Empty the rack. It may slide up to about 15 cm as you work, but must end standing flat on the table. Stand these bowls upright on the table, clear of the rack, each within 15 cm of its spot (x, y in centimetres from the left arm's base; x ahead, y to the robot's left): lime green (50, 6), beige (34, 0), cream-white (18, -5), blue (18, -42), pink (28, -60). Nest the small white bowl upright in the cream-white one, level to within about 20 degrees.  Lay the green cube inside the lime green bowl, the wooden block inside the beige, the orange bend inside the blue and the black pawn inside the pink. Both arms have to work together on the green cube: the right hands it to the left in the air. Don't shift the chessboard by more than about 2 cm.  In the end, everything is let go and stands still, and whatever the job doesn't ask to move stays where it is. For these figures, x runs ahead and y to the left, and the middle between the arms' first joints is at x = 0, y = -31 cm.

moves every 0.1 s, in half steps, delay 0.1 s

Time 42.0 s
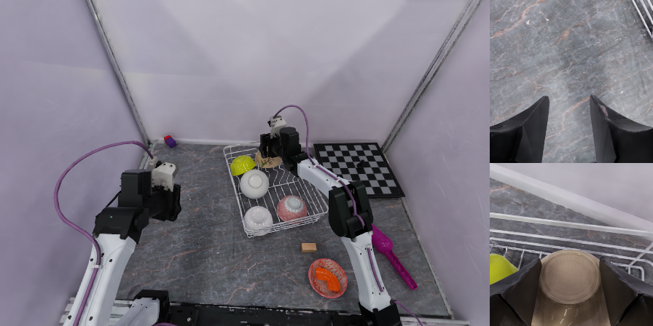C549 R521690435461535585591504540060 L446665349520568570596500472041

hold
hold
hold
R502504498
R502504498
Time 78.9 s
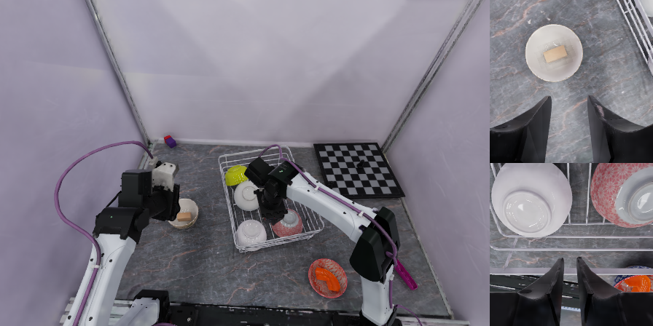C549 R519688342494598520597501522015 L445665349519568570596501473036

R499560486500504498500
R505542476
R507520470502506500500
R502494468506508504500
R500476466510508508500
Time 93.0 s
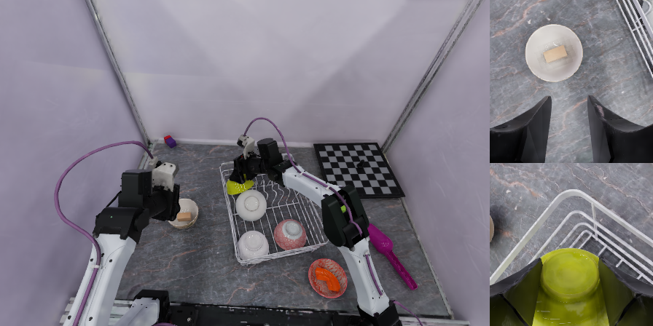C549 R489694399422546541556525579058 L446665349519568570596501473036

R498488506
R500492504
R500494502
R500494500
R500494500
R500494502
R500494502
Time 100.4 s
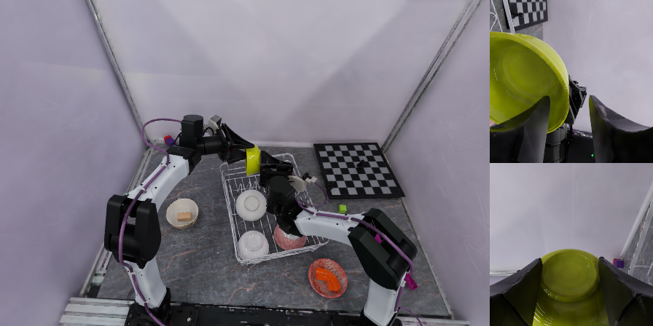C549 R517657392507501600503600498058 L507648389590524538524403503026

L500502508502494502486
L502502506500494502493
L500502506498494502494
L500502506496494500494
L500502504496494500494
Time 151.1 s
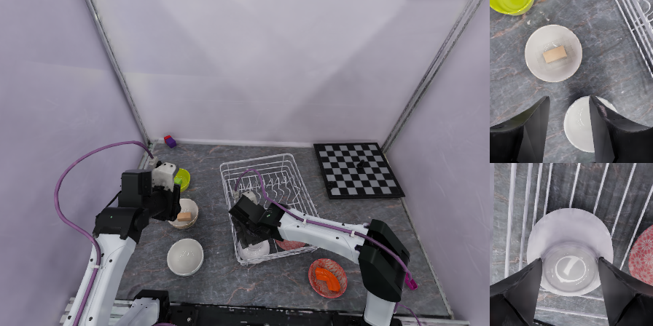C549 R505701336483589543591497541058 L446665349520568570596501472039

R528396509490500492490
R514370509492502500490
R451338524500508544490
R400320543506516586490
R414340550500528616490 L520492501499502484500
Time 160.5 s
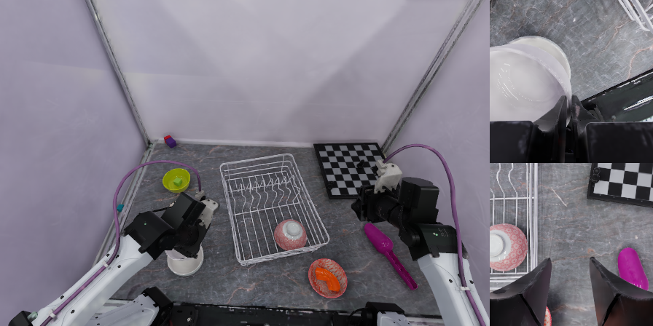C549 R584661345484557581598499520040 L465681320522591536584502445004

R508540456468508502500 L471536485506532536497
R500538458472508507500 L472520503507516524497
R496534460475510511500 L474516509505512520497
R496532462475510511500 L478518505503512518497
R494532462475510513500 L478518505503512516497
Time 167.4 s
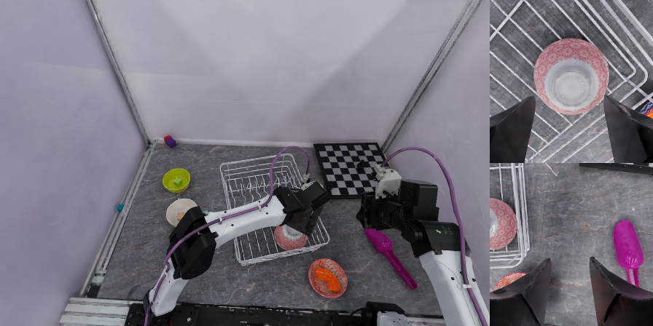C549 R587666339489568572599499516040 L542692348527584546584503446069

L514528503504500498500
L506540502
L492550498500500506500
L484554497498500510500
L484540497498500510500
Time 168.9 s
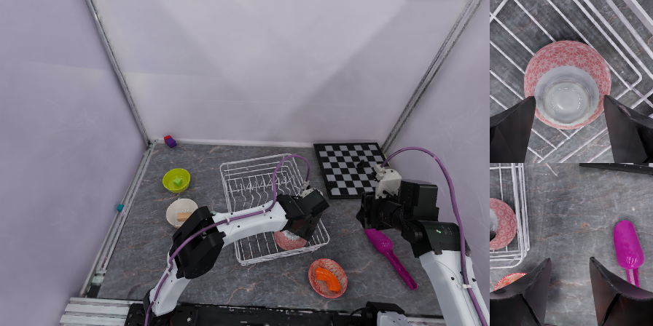C549 R587666339489568572599499516040 L543700348527584546584503446069

hold
hold
hold
hold
hold
L500496500500500500463
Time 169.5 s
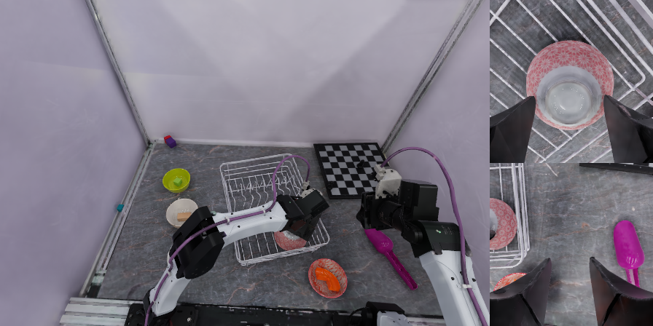C549 R587666339489568572599499516040 L543701348526584547584504446069

L502496500500500500463
L500496500500500500473
L498502498498498500484
L498502498498498500484
L498502500498498500484
hold
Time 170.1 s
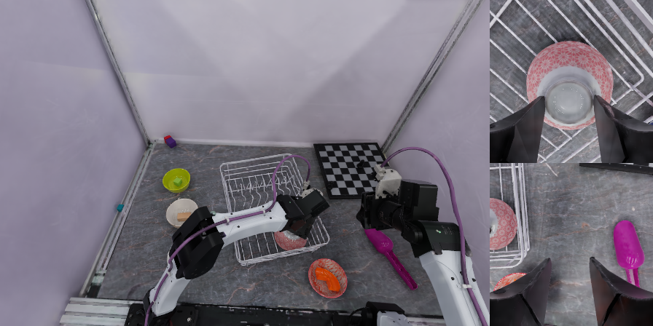C549 R587666339489568572599499516040 L543700348526584547584504445048

hold
L500500500
L498502498
L494500496498498504490
L490502494496498506490
L488490495494500510490
L486478495493500512490
R496500500500498502500 L490450494492502510490
R494498500498498504500 L496424496494502504490
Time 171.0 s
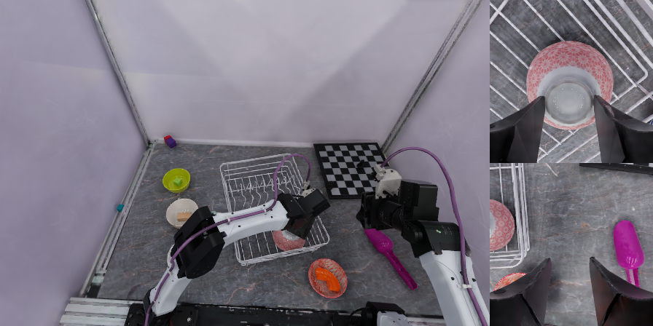C549 R587666339489568572599499516040 L542700348522586545584507446048

R464488502499494528500 L516378501495500486490
R434478503499492552500 L534346504498500468490
R414454512496492582516 L571310517496492426490
R407428523493496602516 L595288527493484390490
R408406535488498615516 L556304531480474369490
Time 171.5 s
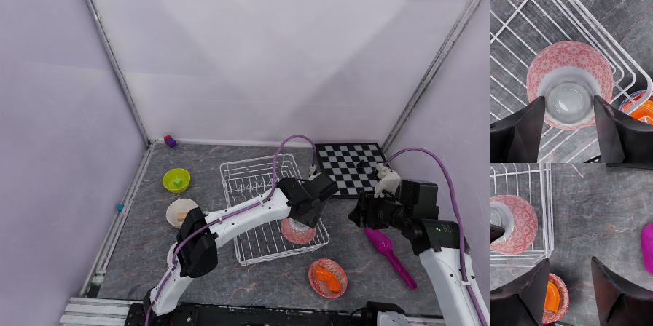C549 R580664339473566570596521518049 L548682348533584543584495447048

R406390539486496621505 L516300537473466353490
R406386539480488619500 L469318530469470351490
R408382537474484617500 L459324530469476349490
R414388544469482608500 L467332526475488349490
R422396548469482600500 L467340516481500353490
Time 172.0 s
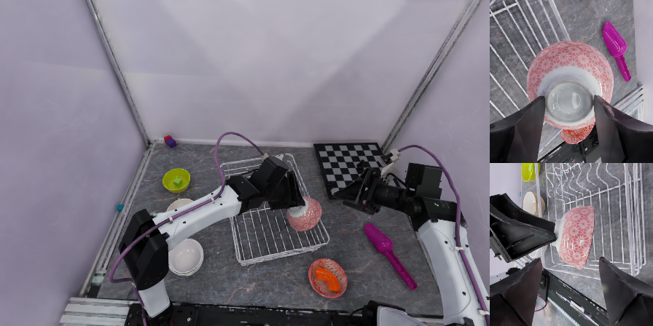C549 R566651348436545562562578508059 L540670354568560543572434479048

R418420548476484573500 L462348506487514362490
R408442545482486551500 L452348498494522370490
R405466515489482531500 L444378507497520392490
R414484494491482520500 L437410513500518412490
R445494489495488512500 L450430510505514438490
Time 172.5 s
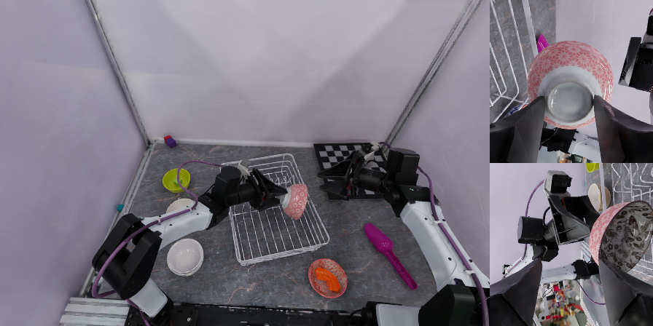C549 R552643356418527551530595497059 L530668359588523542524403504048

R470498493496492506500 L474450505508514460490
R486494499 L494448490513514473490
R492494500 L499442486517514479490
R492496498 L499446484519512483490
R492494498 L499452488517510485490
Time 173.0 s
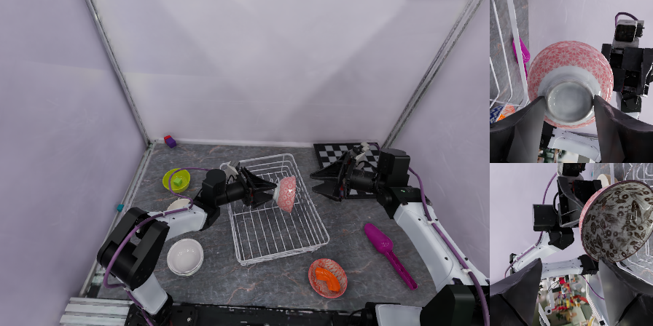C549 R547643355416526547527596496059 L525667362591510540507401508048

R492496498 L498456490517508487490
R494496498 L498458490515506487490
R496496500 L498462492515506489490
R498494500 L496468496514504491490
R498494500 L496476498510502494490
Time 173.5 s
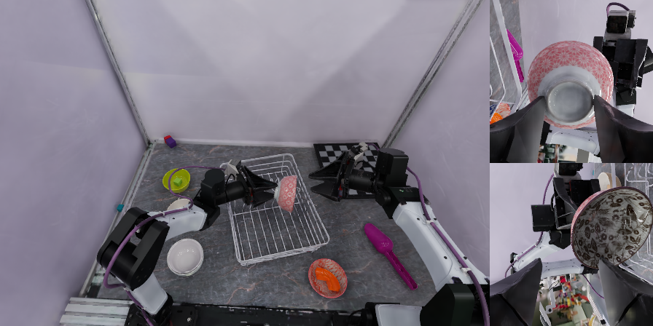C549 R547643355415526546527596496059 L526664361592506538504400505048

R500494500 L498484500506500496490
R500494500 L500490500
R500494500 L500496500
R500494500
R500496500
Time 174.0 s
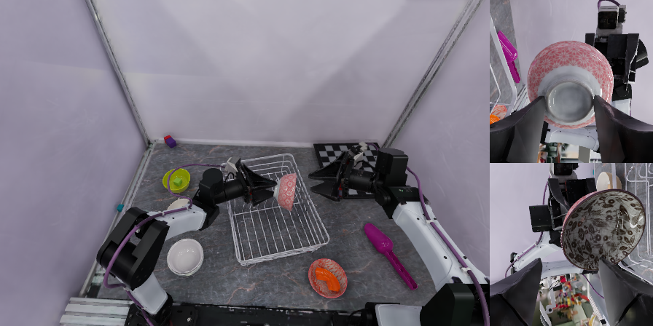C549 R546643355415526546527596496059 L525661361593501536501400501048

hold
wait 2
R500496510502506500500
R501494522504514500500
R481498521504516502500
R461504520502518500500
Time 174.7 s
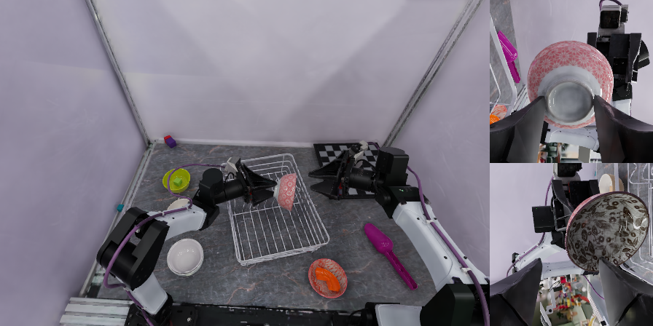C549 R546641356415524548526597497059 L525661361593501536501400501048

R440516509500512500495
R432524501496508500495
R448524501496506498489
R464522504496506498493
R487522511498508498460
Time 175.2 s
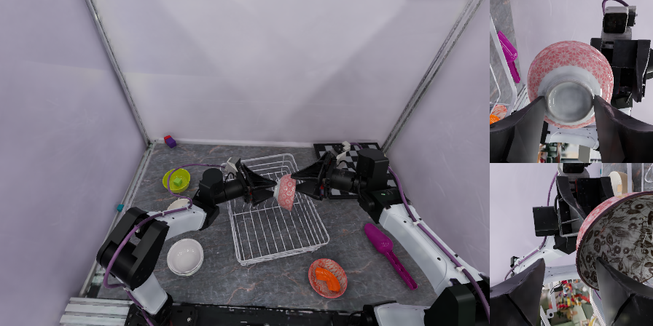C549 R533642354414523546525597498051 L525661361593501537501400501048

R499522512496508498460
R505524512496508496461
R502514508498506498486 L502510500
R502512506498506498492 L502512500
R502510506498506500493 L502510500
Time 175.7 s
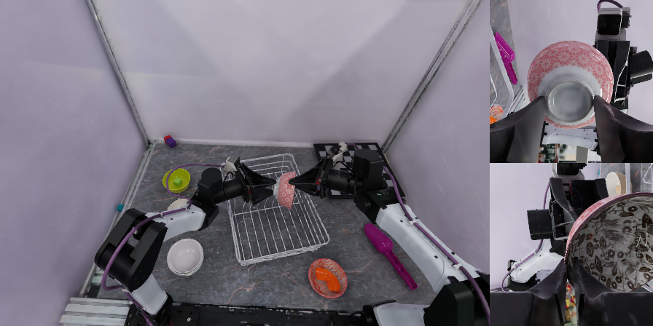C549 R532643355415524546526597497007 L525659361593501538500400502048

R502510506498506500493 L502510500
R502508504498506500493 L502508500
R502504504 L502504502
hold
hold
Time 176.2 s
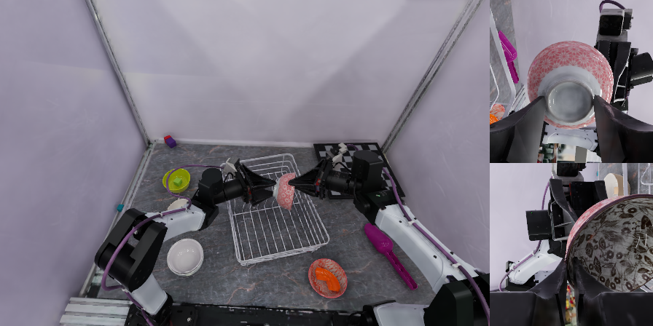C549 R532645355415524547526596497007 L525661361593503538501400504048

hold
hold
L502498500506502500490
R502496500 L502496498506502500490
R502496498 L502494498506502500490
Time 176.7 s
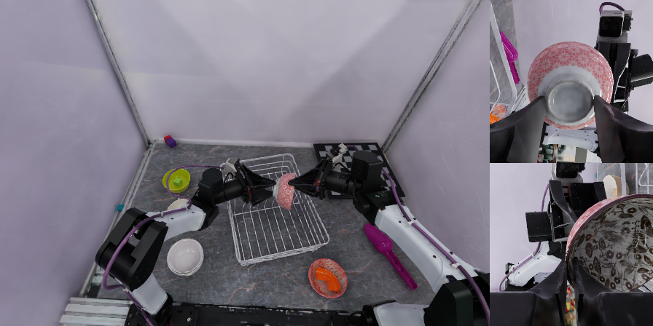C549 R532645356416525548527596496007 L525661362592503538502400504048

R502494498 L502494498506502500490
R502496498 L502494498
L502496498
L502496498
L502496498
L502496498504502500515
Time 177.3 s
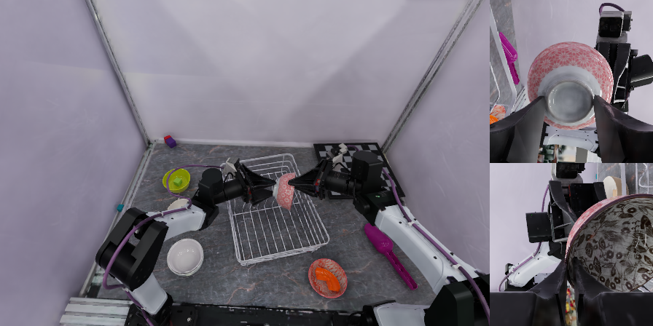C549 R532645356416525549527596497007 L525661362592502538501400503048

L502496496504502500515
R500500494498496500494 L500496492502506500513
R498498490506490498500 L498506490488506501500
R511516475496488494500 L470520497484504505500
R524534461482488491500 L442532505483500511500
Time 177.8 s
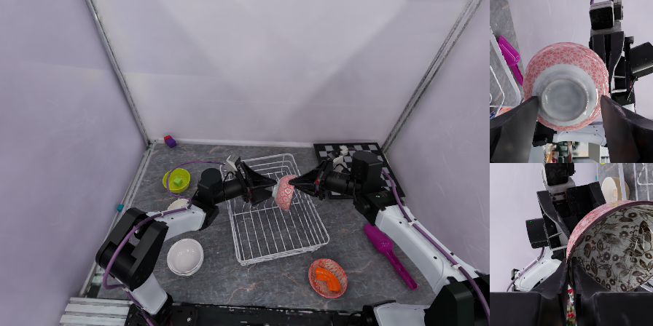C549 R532646356418527550525596490004 L525660360594499535502400492062

R563536447453502480496 L397562513487482531493
R597532435427518472496 L355592525492460550493
R617470438428526461496 L332594494502452572480
R619414442440526457496 L328592464508452586485
R639414469452530450496 L325586444511456600488
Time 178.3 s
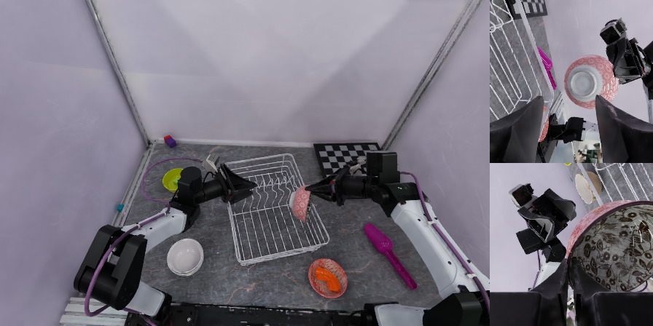C549 R547645353429551548530584455004 L506663363587511547523405480047

R658456496447538445496 L321592437509458608500
R657544520441548441496 L317600437500464616500
R644594531439550437496 L315598437494468620500
R600646507435540435496 L315578437490478625500
R572662490433534435496 L315560433486484625500
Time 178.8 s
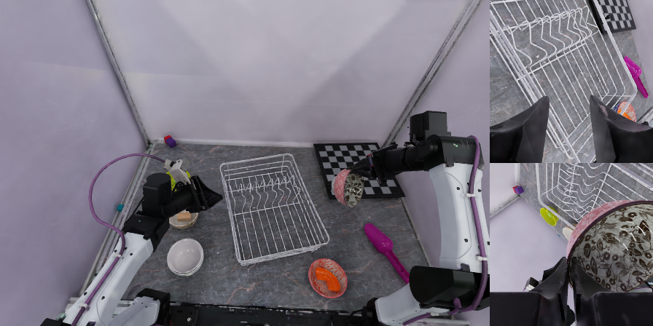C549 R575638360467580550531559425005 L476664356560538570575443467040

R551676481433526433496 L331544438481488613500
R541688478431522433496 L345532443477490599500
R541692486432516429496 L384528454473488567500
R544690490434512427496 L416526462474484541500
R530686505445502437496 L448534464473484521500
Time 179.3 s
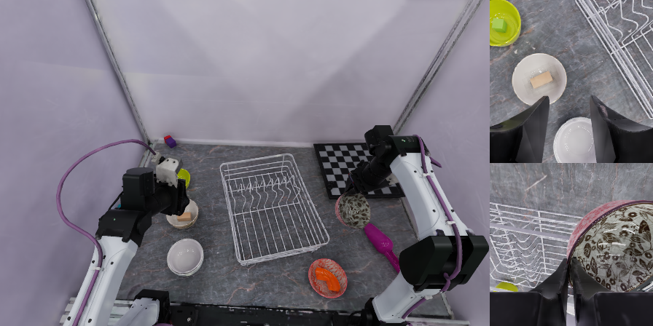C549 R582670360507598516527514405005 L451661353529558576594498466040

R517684515453492448496 L464538466472484509500
R512664501464488464496 L472532467476482503500
R509642486471486475496 L476528469478482499500
R512604467473486485496 L479526471478480497500
R514574463475486489496 L481526471478480495500
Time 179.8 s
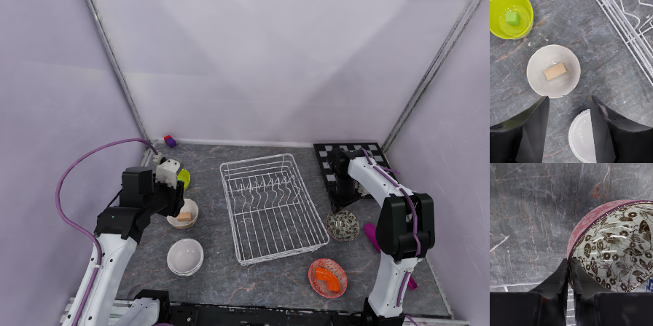C549 R583702363529596495524488404005 L448662353525562574593505464040

R512552463478484491496 L483524473480482495500
R512540459476484491496 L489522477484486495500
R512526459476484491496 L495518480486490495500
R512526459476484491496 L499512488492494496500
R512526459476484491496 L502506494
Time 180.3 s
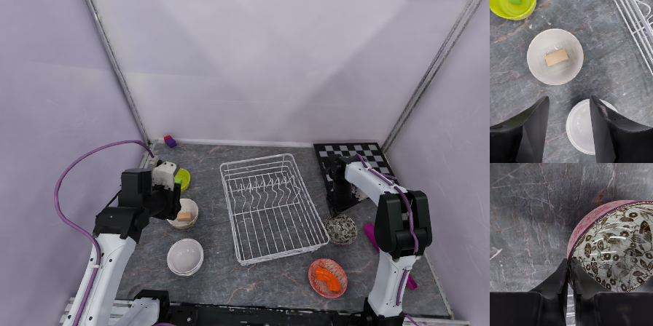C549 R583709362530595494524486404005 L446665349520568571596502472040

R512526459476484491496
R512526459476484491496
R512526459476484491496
R512526459476486491496
R512524461476486493496
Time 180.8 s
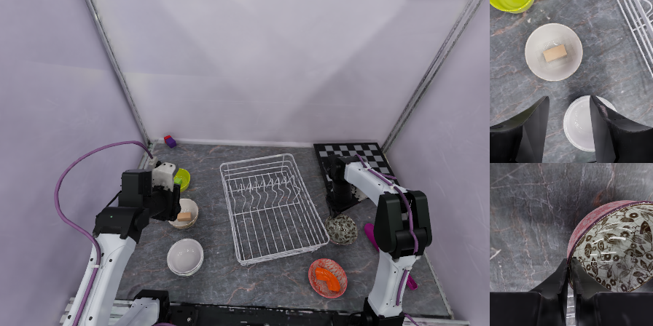C549 R583709362531595494524486404005 L445665349519569570596500473040

R510524461478486493496
R510522465478488495495
R506518468480490495495
R507518470482490497495
R507518472482490497495
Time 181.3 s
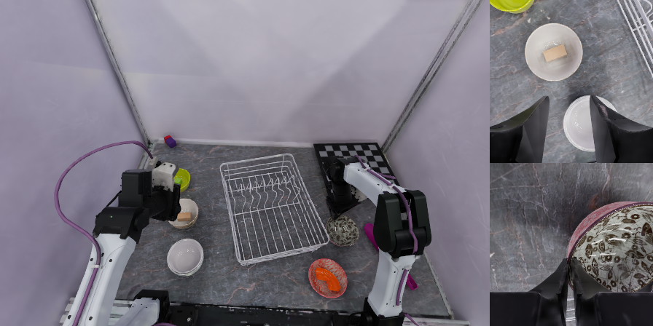C549 R584710361532594492526483405005 L445665349519569570596500473040

R507518472482490497519
R507518472482492497519
R505516474482492497517
R503502484488492499500
R502490492496494500500
R500486496
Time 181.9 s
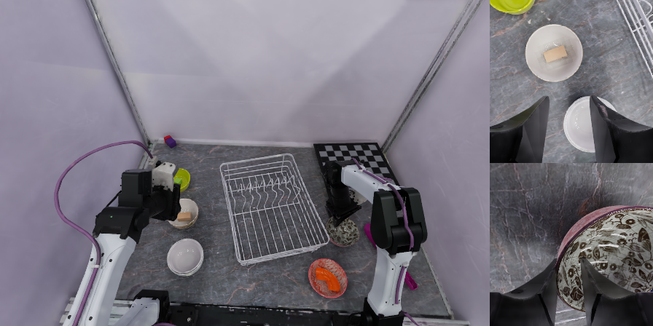C549 R585714357534593486528475407023 L445665349519568570596500473040

R500486498
R500486496500500500500
R500486494498502500500
R495472486494502500500
R491456478490502500500
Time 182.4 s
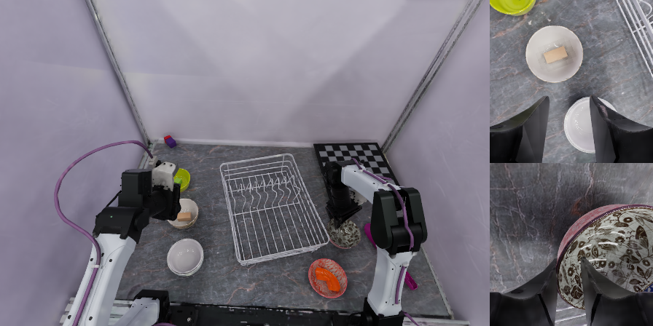C549 R585713355535592483529472409023 L445665349519568571596501473040

R476438509496480510500
R464426540503460520500
R470428580514434531518
R479440601516416541518
R496456614520400539516
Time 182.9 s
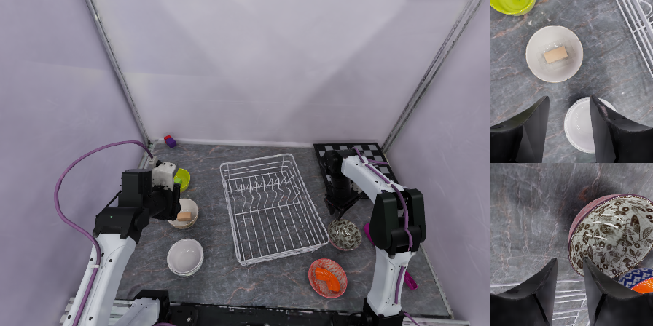C549 R582702360532594490549475416034 L445665349519568571596501473040

R506468630524392537500
R517474645533388528500
R518474655541384522500
R516470661551392514500
R514464668558400505500
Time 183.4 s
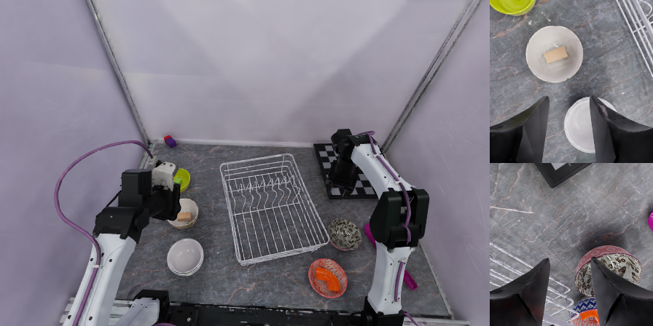C549 R584694378515598515591492460043 L445665349519568571596501473040

R511490640550428504500
R507516612538452504500
R502532574524474507500
R498540548514486509500
R498532536510494510500
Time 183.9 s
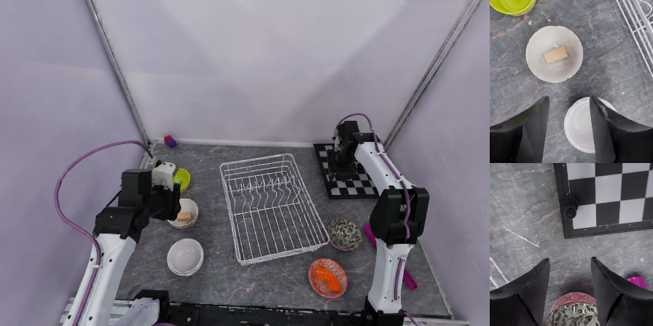C549 R587694392506594534600495495043 L445665349519568571596501473040

R498518536512498509500
R498508540515500511500
R498506538515500511500
R498506536513500511500
R498506536513500511500
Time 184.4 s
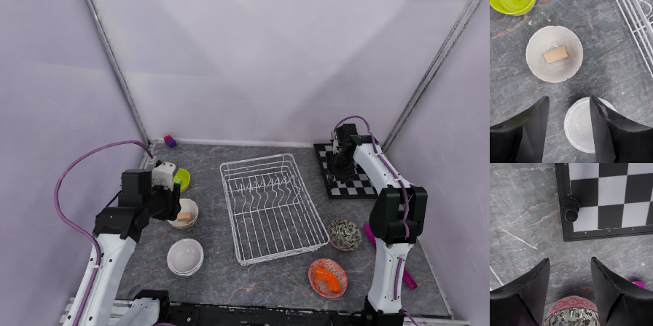C549 R587697392505594533600495497043 L445665349519568571596501473040

R500506534512502509500
R497500528512500505500
R495496522510500504500
R495496512506500502500
R496496504
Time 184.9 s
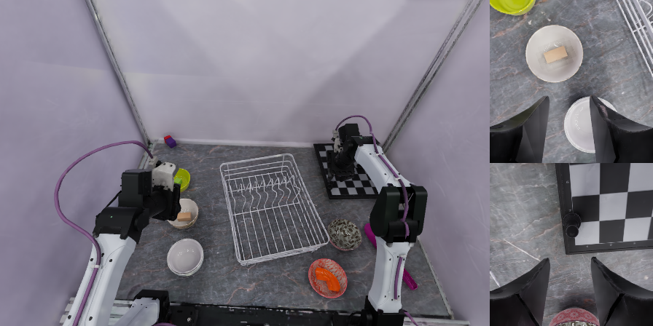C549 R587698396502593538600499497043 L445665349519568571596501473040

hold
hold
R502498496
R502498496
R502498496
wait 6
R500500506502500500500
R501500514506500500500
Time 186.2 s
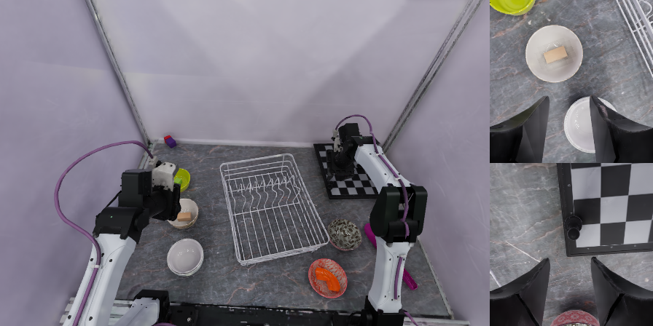C549 R587698396502592538600500497043 L446665349519568571596501473040

R505518528508500500500
R508536542510500500500
R508558538506500500500
R507578530500500500500
R507574516
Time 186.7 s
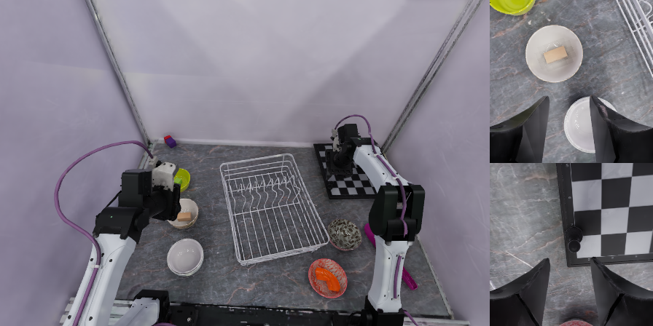C549 R587701399502591540600500496043 L446665349519568571596501473040

R507558512498500500500
R505534512
R505518516
R505514514
R504514510
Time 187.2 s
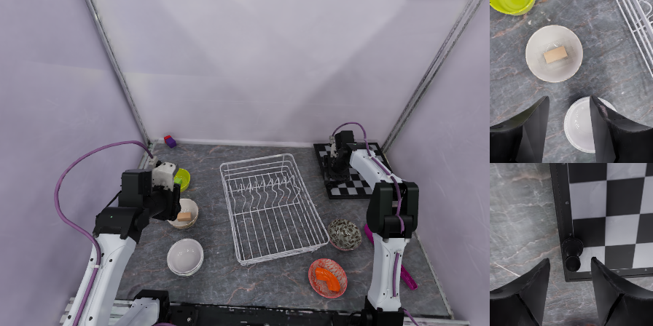C549 R587709399502593538600500496043 L446665349519568571596501473040

R504514508
R504514508
R502510508
R502508506
R500506502
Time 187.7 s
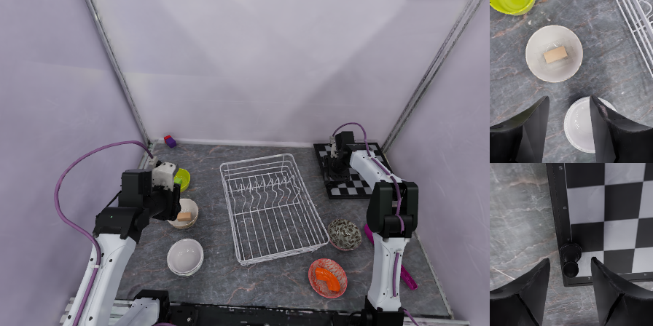C549 R588710400502592539600500496043 L446665349519568571596501473040

hold
hold
hold
hold
R500498498498498500460
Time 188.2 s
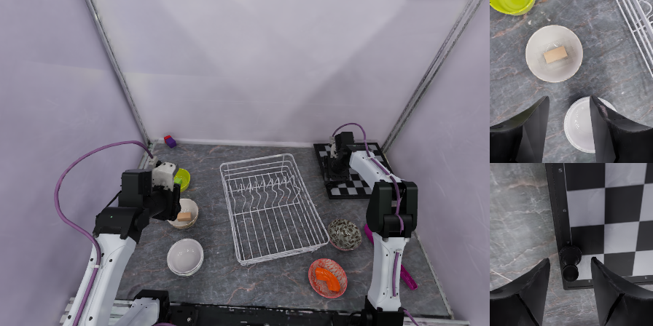C549 R588711401502592539600500496043 L446665349519568571596501473040

R500498498498498500460
R500498500498500500469
R500498500498500500485
R500498500498500500485
R500498500498500500485
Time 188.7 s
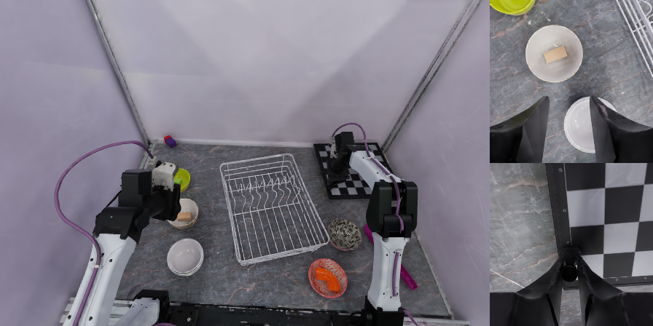C549 R588711401502592539600499496016 L446665349519568571596501473040

hold
hold
hold
hold
R500498494498500500490
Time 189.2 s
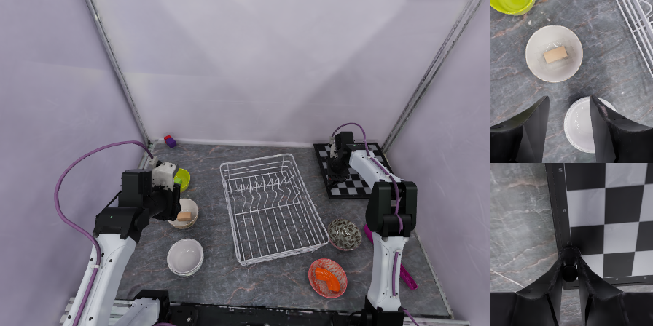C549 R588711401502592538600499496016 L446665349519568571596501473040

R499498488496500500490
R499482480494500500490
R499466472492500500490
R499434472502500500490
R497402480518500499490
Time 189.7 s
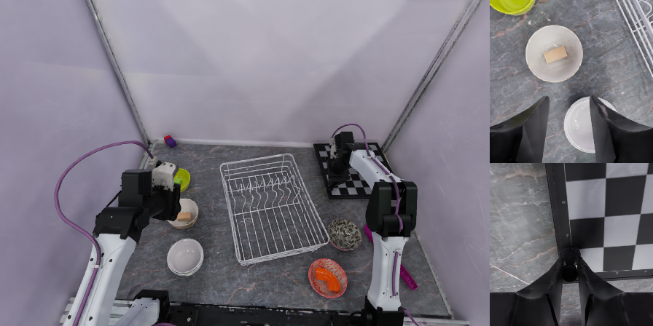C549 R588711398502594534600499497016 L446665349519568571596501473040

R497398432520500501490
R498398380518500501490
R496416338512500499490
R498434328510502500490
R498454334510502500490
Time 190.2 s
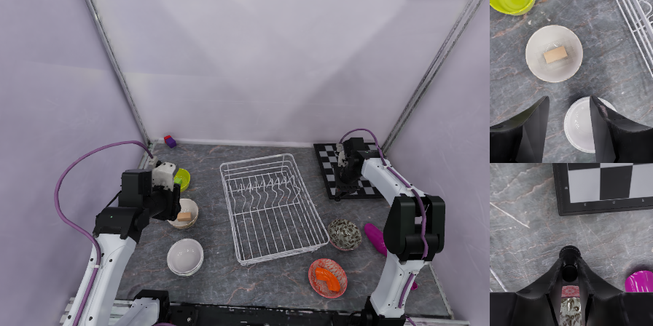C549 R588699376502594534600499497016 L446665349519568571596501473040

R496466338510502500490
R496482372514500501490
R495496402516500501490
R497512440512502501490
R496524466506502502490
